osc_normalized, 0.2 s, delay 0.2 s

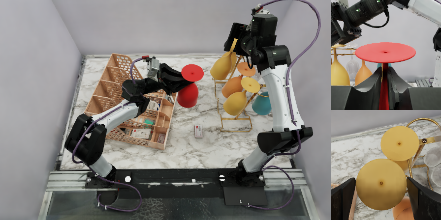R 443 -244 396, 89 0 -47, -9 -98 -18, 76. L 271 -44 407, 0 -89 46, -100 0 1, 10. Camera -167 46 973, 48 0 -88, -1 -100 0

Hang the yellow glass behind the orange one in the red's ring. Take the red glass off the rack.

[-0.001, -0.026, -0.005, 0.000, -0.008, -0.006, 0.19, 0.000, 0.000, 0.000, 0.000, 0.000, 0.000, 1.00]
